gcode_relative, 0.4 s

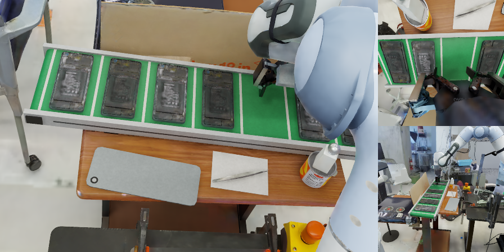R 623 -196 80, 0 -1 -100, 13 99 -1, 88. Camera 1 200 893, 54 -18 -82, -9 -98 15

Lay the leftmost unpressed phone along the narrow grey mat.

G91 G1 X-8.3 Y-61.5 Z0.2 A-0.2 B0.0 C-0.7 S87.8
